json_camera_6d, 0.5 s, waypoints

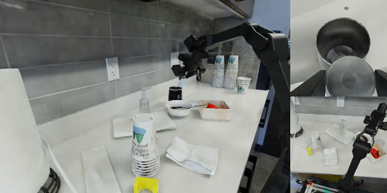R 216 -107 865, -23 54 81, 92 -15 36, 36. Camera 367, -4 -95 -31
{"arm": {"position": [0.216, -0.107, 0.865], "rotation": [-0.315, -0.830, 0.461, 0.922, -0.152, 0.356], "gripper": 0.036}}

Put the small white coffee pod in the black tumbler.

{"arm": {"position": [0.197, -0.106, 0.928], "rotation": [-0.321, -0.815, 0.482, 0.921, -0.150, 0.360], "gripper": 0.033}}
